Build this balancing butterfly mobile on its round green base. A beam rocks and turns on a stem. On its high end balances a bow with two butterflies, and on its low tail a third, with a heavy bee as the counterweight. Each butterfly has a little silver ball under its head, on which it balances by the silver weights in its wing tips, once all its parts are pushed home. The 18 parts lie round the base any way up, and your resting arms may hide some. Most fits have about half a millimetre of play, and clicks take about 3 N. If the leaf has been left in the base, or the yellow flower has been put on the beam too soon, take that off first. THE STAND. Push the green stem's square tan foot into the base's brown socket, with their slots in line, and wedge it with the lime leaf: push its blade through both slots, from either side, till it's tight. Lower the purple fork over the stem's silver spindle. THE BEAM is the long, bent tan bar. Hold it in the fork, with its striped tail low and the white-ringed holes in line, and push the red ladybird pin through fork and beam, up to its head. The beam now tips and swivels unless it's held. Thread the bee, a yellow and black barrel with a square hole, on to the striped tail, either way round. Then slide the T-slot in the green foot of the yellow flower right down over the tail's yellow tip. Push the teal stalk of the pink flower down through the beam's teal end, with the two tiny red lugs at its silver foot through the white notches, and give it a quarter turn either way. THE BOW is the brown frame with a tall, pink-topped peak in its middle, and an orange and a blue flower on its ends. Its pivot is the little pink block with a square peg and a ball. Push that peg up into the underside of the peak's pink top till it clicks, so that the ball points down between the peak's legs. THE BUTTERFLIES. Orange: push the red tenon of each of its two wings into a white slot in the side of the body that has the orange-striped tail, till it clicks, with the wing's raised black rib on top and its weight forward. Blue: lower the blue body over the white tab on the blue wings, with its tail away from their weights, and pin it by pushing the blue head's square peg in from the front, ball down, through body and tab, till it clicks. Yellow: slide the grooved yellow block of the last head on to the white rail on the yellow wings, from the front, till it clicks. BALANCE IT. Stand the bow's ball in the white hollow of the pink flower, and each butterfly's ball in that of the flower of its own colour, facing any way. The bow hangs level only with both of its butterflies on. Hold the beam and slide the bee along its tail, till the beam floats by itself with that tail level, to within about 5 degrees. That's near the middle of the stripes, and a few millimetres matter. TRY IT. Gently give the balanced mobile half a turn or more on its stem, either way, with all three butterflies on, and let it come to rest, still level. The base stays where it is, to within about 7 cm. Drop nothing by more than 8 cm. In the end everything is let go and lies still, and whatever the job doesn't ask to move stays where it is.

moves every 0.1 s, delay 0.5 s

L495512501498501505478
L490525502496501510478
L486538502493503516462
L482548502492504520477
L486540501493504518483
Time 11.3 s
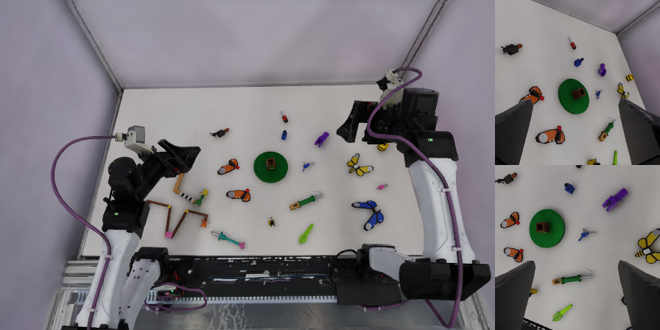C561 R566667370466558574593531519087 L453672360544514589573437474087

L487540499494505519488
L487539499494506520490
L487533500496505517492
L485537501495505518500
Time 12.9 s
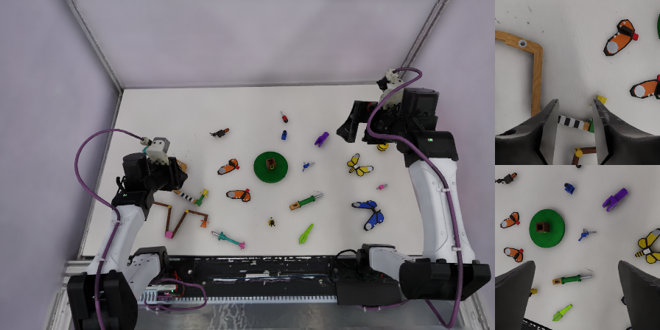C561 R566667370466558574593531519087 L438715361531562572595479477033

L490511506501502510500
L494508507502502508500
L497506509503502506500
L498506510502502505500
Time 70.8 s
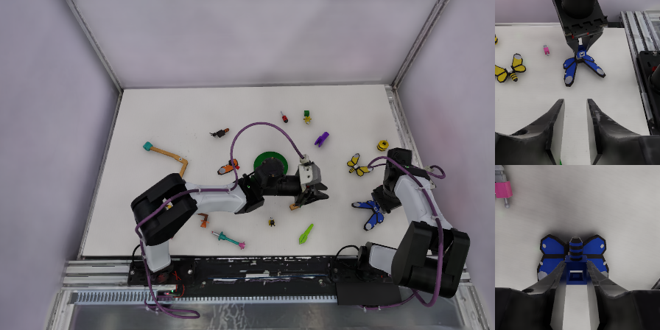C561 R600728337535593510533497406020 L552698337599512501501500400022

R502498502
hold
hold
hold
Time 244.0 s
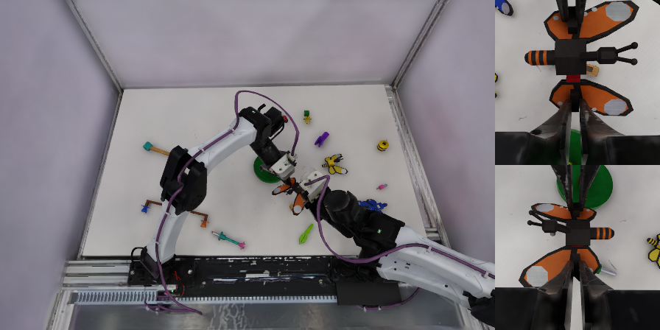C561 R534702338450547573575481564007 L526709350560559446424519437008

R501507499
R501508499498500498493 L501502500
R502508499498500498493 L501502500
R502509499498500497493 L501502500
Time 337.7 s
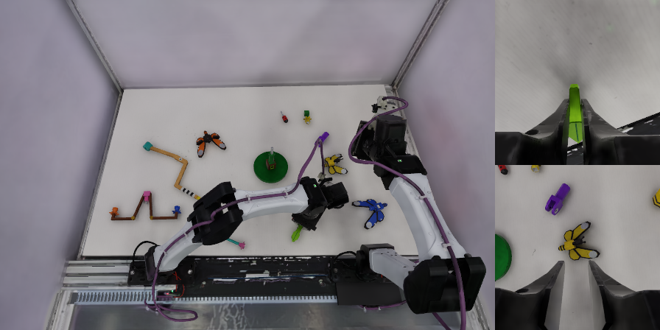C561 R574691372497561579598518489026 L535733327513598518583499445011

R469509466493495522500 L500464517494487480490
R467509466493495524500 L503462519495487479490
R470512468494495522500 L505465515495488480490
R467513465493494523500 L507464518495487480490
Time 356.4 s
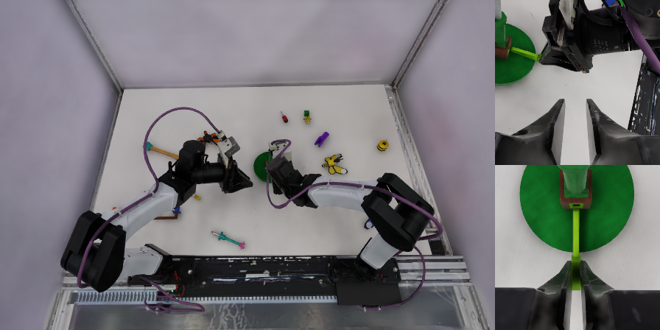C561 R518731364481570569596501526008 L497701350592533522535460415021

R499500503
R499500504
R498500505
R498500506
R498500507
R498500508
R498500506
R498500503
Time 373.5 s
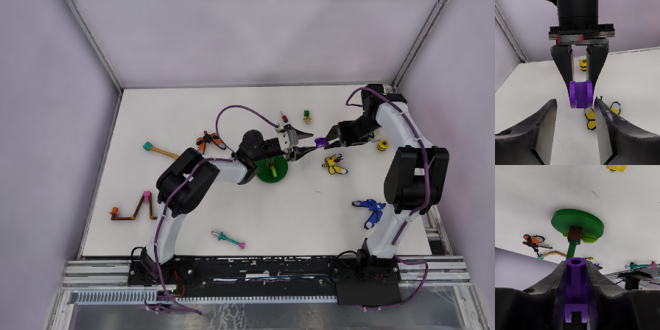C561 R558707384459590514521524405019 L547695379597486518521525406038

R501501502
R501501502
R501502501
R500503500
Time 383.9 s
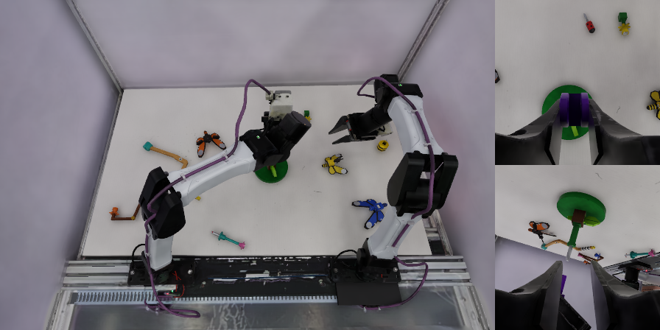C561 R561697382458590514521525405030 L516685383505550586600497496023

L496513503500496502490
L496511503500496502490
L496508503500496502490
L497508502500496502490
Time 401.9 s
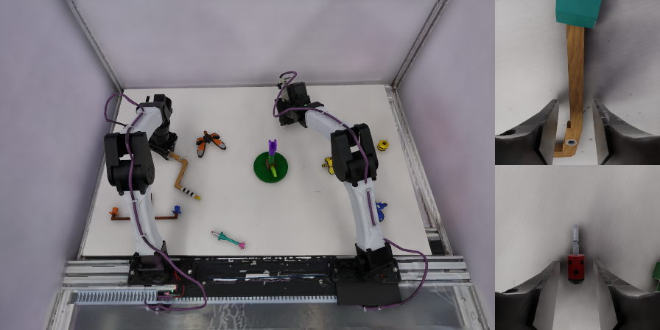C561 R529737435477571566594500533026 L417738395468595506534506594023

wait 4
R500491500 L501486499
R500481499 L501472499
R501474495501497500490 L512462500503503495490
R502470491502494500490 L522451502506506491490
R503468487502492500490 L529448505509507488490
R503463482504489500490 L539445507512509484490
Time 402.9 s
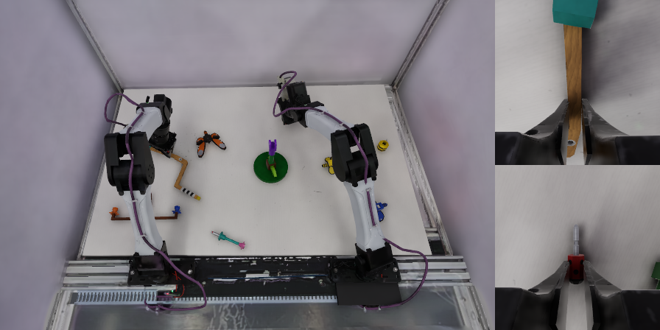C561 R529737435477572566594500533015 L417738395468595505534506594011

R502460477505486500490 L545447507513511481490
R500463478505485501490 L546454506512511482490
R499464478506484501490 L550456504511512480490
R498466479507482501490 L552459502511513479490
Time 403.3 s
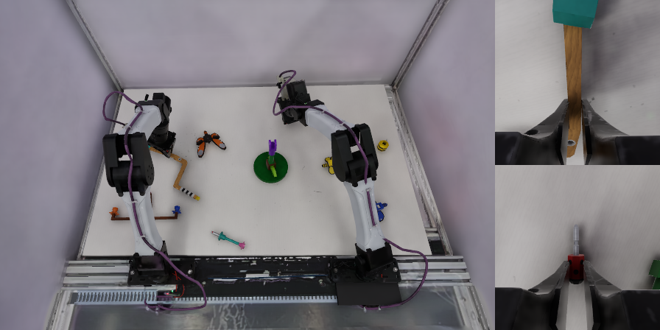C561 R530736434477573564594498535015 L419733394471595506535505593011

R500471480506484501490 L546465501509512480490
R500468480507483502490 L549463499510513479490
R500465480508483502490 L552461501512513478490
R500468482507485503490 L547464501511512481490
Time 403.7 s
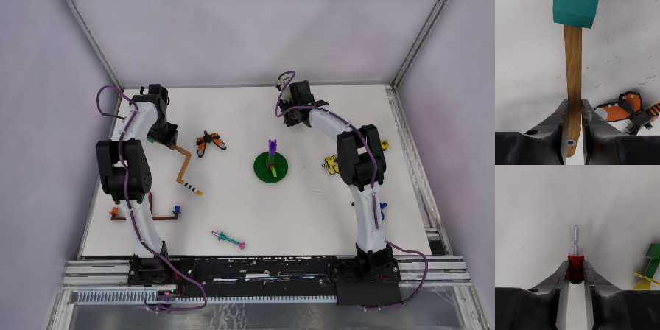C561 R530730428471573562589496546015 L427722395484597517541491591011

R500466480508483502490 L551461503513513479490
R499466478508482502490 L553460503514513478490
R500472479506484502490 L546465503513512480490
R500471476506483502490 L550462502514513479490
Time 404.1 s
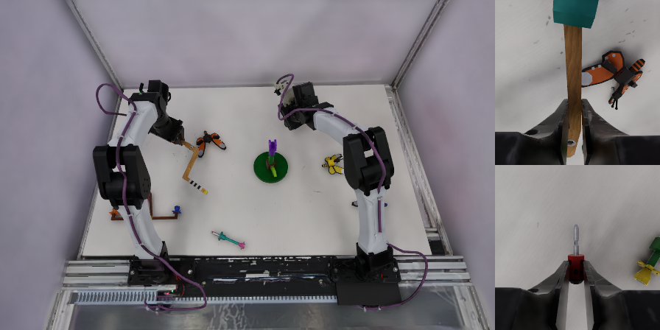C561 R530726420463573557580493560015 L438715395501597524547478586011

R500471473506482502490 L553459504515514477490
R501477474504484502490 L547463503513512480490
R501476471504483501490 L551461503514513478490
R501474469504481501490 L554459502515514476490
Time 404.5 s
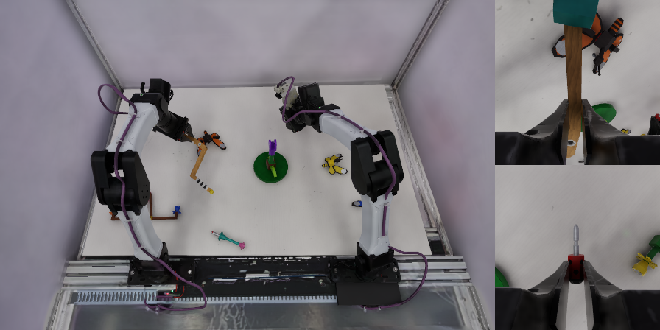C561 R530722416457571555572490569015 L446710394515594530549467581011

R501480471502484501490 L546463501514512479490
R501479468502483501490 L551460501515513477490
R501478466503481501490 L554457502516513475490
R502478460502479501490 L561456502517515472490
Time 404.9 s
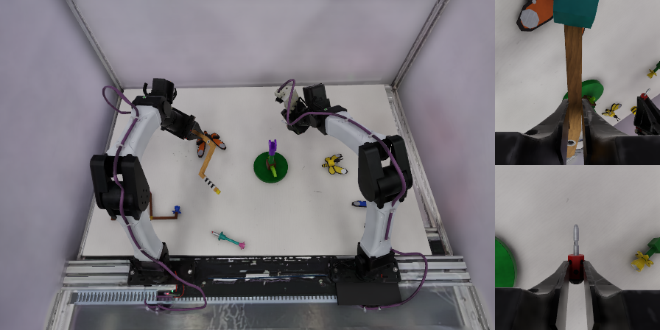C561 R530717412450569552562486577015 L456705395530589535550454574011

R502476456502477501490 L565454500518516470490
R501474456503476501490 L566454500519517469490
R501477454503475500490 L565452499520517468490
R501480452502475500490 L564451499521517468490
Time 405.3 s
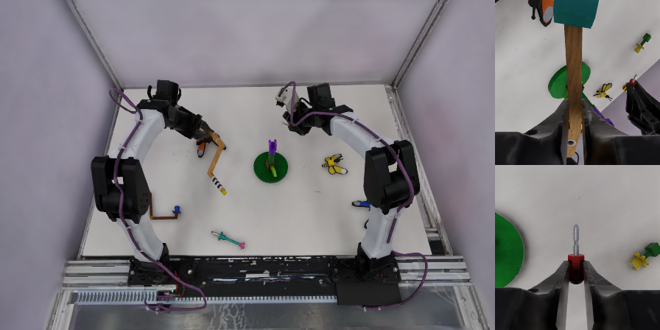C561 R530712406445569547550483585015 L465702395545581538548442566011

R501482452501475500490 L563451498521518467490
R501482451500476500490 L562454498520518468490
R501482451500476500490 L560458497520519468490
R493484458499480502490 L558467496518519470490
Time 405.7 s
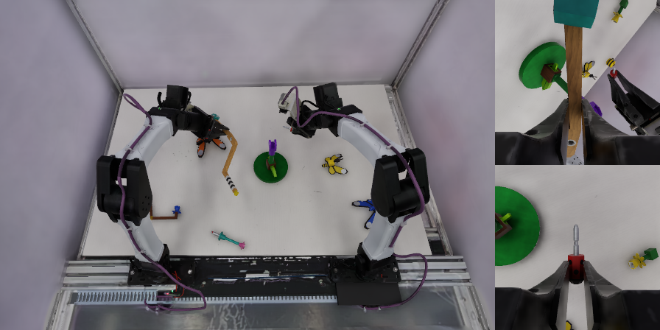C561 R531706398438569538532477592015 L480700395563566540541427555011

R485485466499485503490 L554473493516519472490
R484487476499490504490 L540474492514516478490
R486487482499493505490 L536472490514515480490
R489486486500495505490 L531473489514514481490
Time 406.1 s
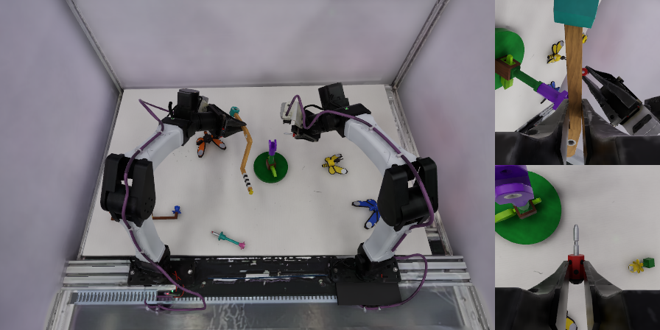C561 R532702388434571527511474596015 L495693396580543541527412539012

R492486488500496505490 L530477489513513482490
R492486489500497505490 L527482487510513486490
R492486489500497505490 L519486487508511489490
R492486489500497505490 L513486488508510492490
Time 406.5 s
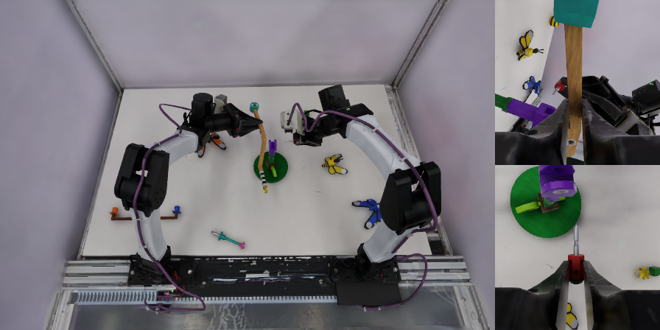C561 R531701383433572520502475597015 L506693397590524536514405529012

R493486490500497505490 L510488489507508493490
R495490492500498504490 L510493489506508495490
R497495495499499503490 L509497488505508495490
R499501497 L509500488505508496490
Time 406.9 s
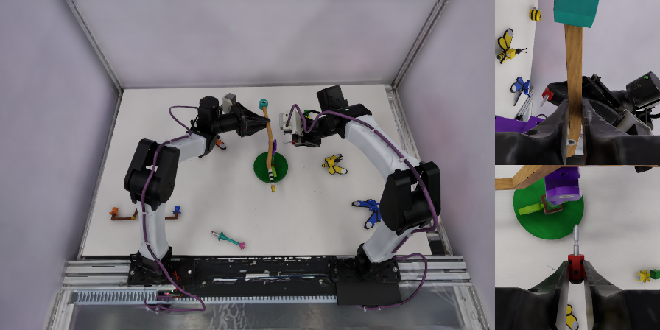C561 R530701383433572519501475597015 L512693397593513533505403524012

R500504499 L509500487504508496490
R501505500 L509497488504508496490
R501505500 L509494488504507497490
R501505500 L508492488504507497490
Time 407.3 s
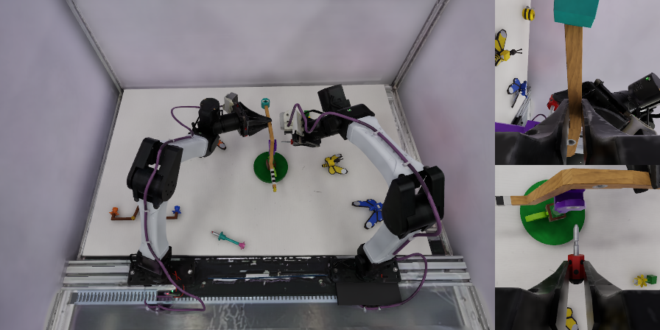C561 R528697380429568519499473596015 L512693398594509533502402520012

R501505500 L508492489504507497490
R501505500 L508492489504507497490
R501504500 L508493490504507497490
R501504500 L506494492503505498490
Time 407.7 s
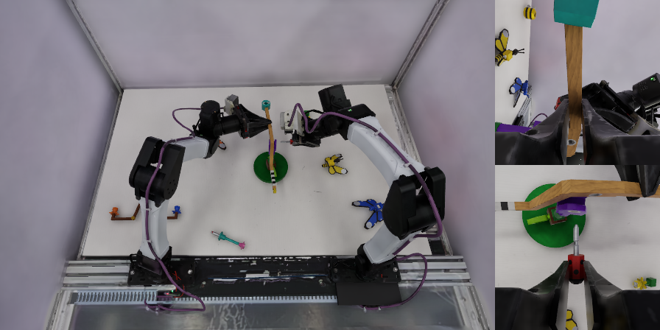C561 R528697380429568518499473596015 L513695398594508532502402520012

R501504500 L503495496502503499490
R501504500 L501494500
R501504500 L500495502
R501504500 L500495503
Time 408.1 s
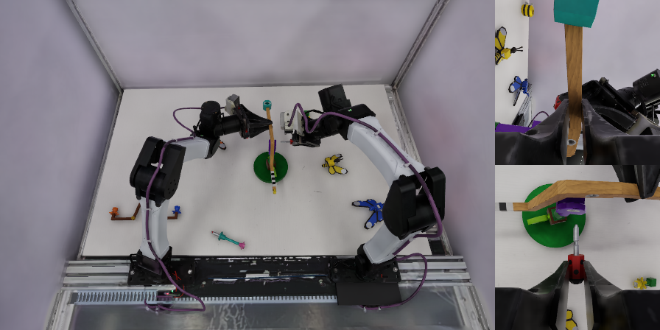C561 R528697380429568518499474596015 L514694395596506528501402518012

R501504500 L500495503
R501503501 L499496503
R501502501 L499497503
R501501501 L499498502
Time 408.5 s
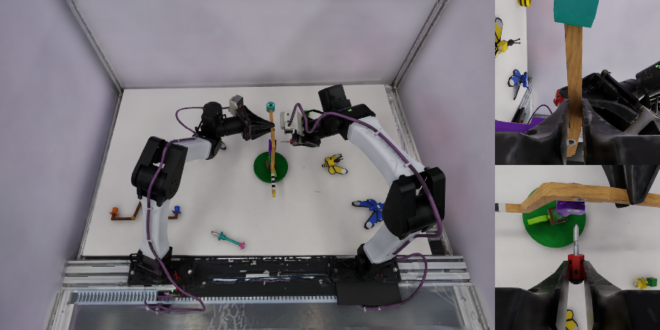C561 R528697380429568518500474597015 L515694394596505526501401517012

R501501501 L499499502
R501501501
R501501501
R501501501
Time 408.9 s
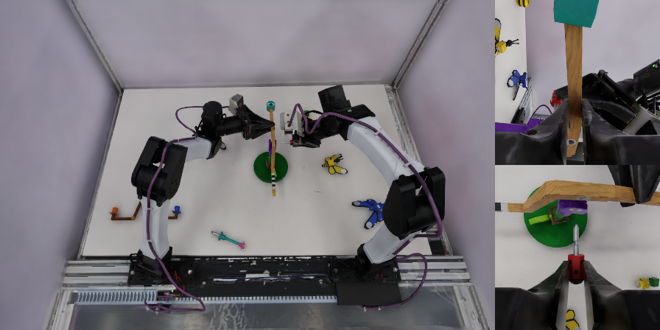C561 R528697380429568518500475597015 L515693394596505526501401516012

R501501501
hold
hold
hold
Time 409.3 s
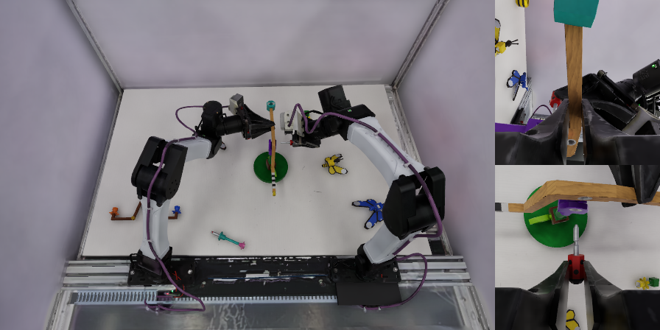C561 R528697380429568518500475597015 L515693394596505526501401517012

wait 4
L501501500501504499490
L501504500501507499490
L501505500501507499490
L501512498499506500490
L499516497497504501490
L498514498497503501490
L498512498498503501490
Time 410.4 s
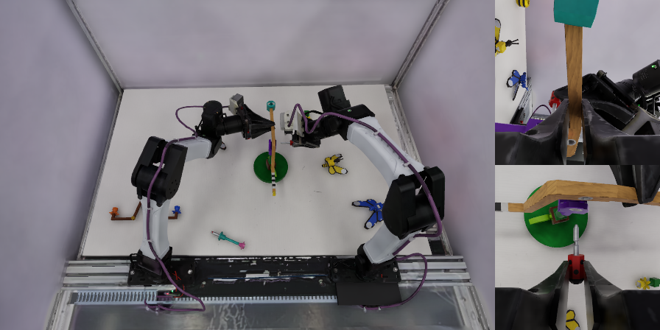C561 R528697380429568518500475597015 L516691395597503524500401514012

L498512499498503501490
L498512499
L498509500
L498503501
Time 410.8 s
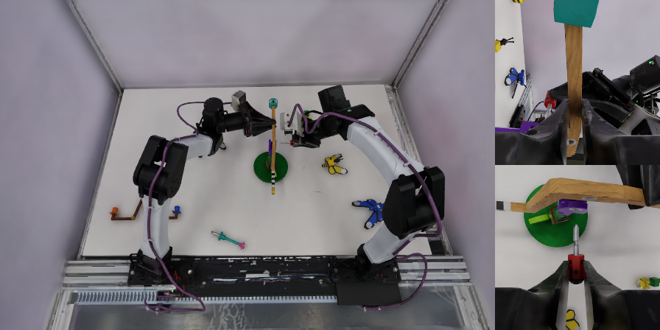C561 R528698380429568518500475597015 L516691395597503522500401514012

hold
hold
hold
hold
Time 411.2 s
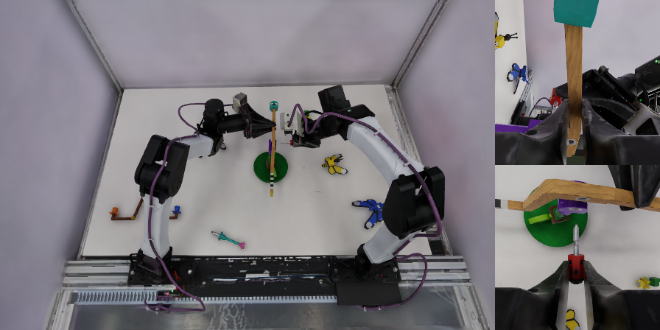C561 R528698380429568518500475597015 L516694394598504519501401517012

L501500500
L501502499
L501503499
L501504499
L501506499
L501507500
L501507499
L501506499
L501504499
L501503499
L501503499
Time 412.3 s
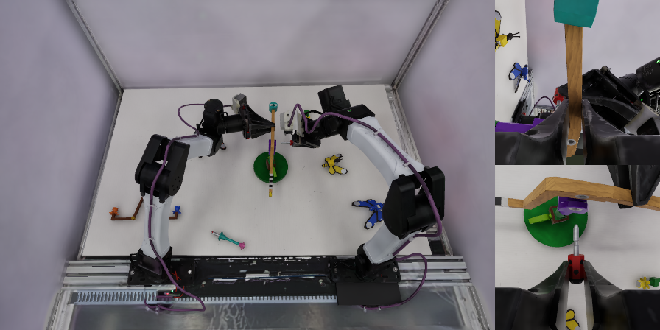C561 R528698380429568518500475597015 L516695394598505519501401517012

L501504499
L501504499
L501504499
L500503499
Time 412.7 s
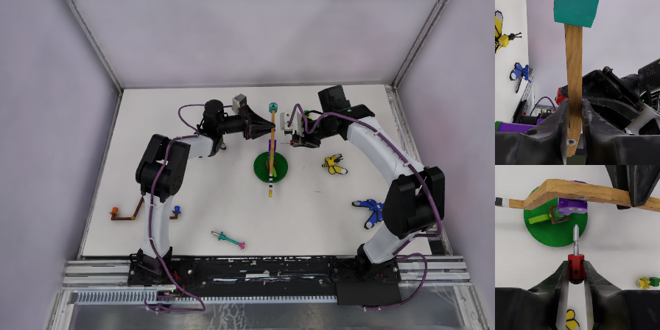C561 R528698380429568518500475597015 L516695394598504519501401517012

L500502499
L500502499
L500503499
L500502499
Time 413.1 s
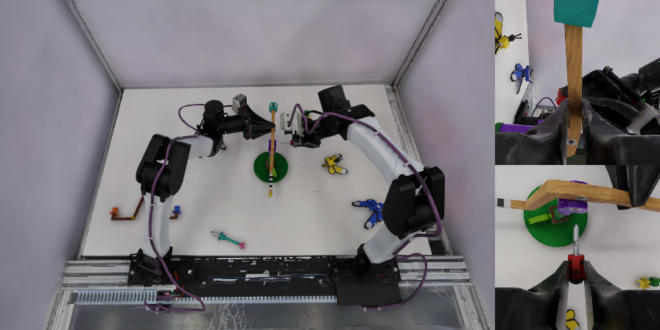C561 R528698380429568518500475597015 L516696395598504519501401515012

L500502499
hold
hold
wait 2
L501502500
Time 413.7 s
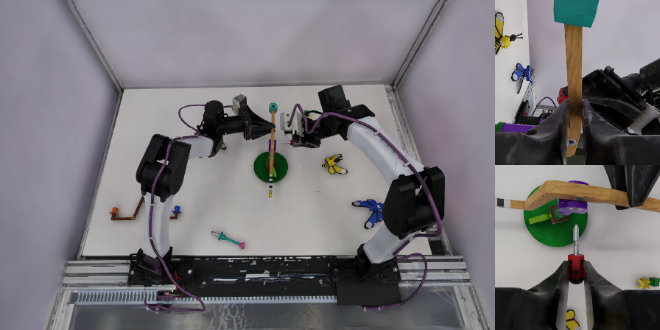C561 R528698380429568518500475597015 L516696394598504519501401516012

L501505500
L501506500
L500509500
L500510500
L501508500
L501505500
L501502501
hold
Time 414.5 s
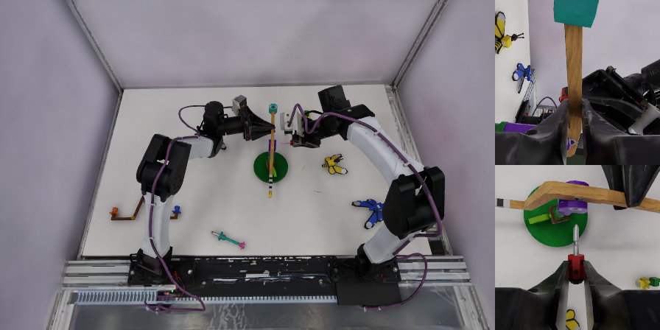C561 R528698380429568518500475597015 L516698394598504519501401516012

hold
R497501499501503500490
R495501498501507500490 L501501500
R493502498502509500490
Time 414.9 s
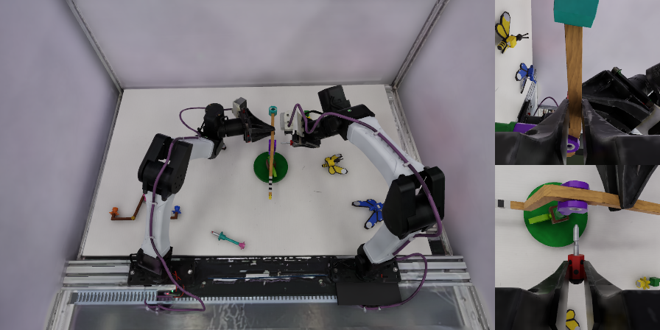C561 R528698380429568518500475597015 L516699394598505519501401517012

R491499496502508500490
R491491499504506501490
R494485501505504502490
R497486501505503502490
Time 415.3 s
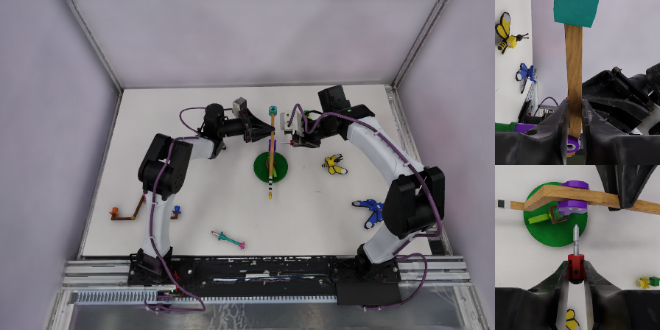C561 R528698380430569519501475597015 L516700394598505519501401516012

R498488499504502502490
R498488498504501501490
R498488498504501501490
R498488497504500501490
